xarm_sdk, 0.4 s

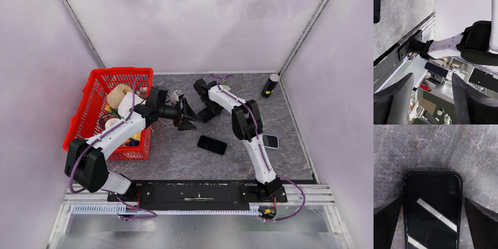R 473 -123 22, 39 -48 -78, -77 -64 0, 83. L 247 -3 233, 7 -91 -40, 13 -39 91, 48. Camera -109 17 851, 49 3 -87, 1 -100 -3
right.set_servo_cartesian([473.0, -122.6, 21.7, 179.9, -38.3, -50.5])
right.set_gripper_position(846)
left.set_servo_cartesian([247.3, -3.3, 233.4, 113.6, 5.2, 6.5])
left.set_gripper_position(483)

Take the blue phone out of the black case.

right.set_servo_cartesian([473.4, -121.1, 15.7, 179.9, -38.0, -50.4])
right.set_gripper_position(850)
left.set_servo_cartesian([247.1, -3.3, 233.5, 113.6, 5.2, 6.5])
left.set_gripper_position(484)
